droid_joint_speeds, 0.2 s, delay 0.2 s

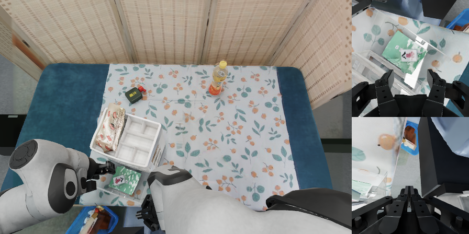R joints 32 13 21 -159 126 140 -38, 160 117 47, -14 74 -65, -98 -18 0, 1. L joints -5 -23 10 -171 -13 146 137, 307 239 136, -2 -20 -98, -22 96 -19, 56. Camera 203 -28 869, 40 -1 -92, -5 -100 -1

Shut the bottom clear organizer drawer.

[0.00, 0.00, 0.00, 0.00, 0.00, 0.00, 0.00, 1.00, 0.13, -0.03, -0.13, 0.02, -0.04, -0.06, 0.04, 0.34]
